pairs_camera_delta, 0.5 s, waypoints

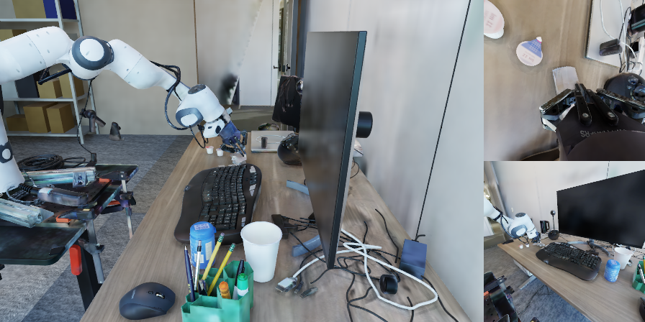R 6 -34 1402, 51 68 53, 83 -54 -11, 8. Camera 513, 0 -93 -36

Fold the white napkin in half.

position x=+0 y=+3 z=+0 rotation rx=-0.9 ry=-0.3 rz=+0.0 grip=-8
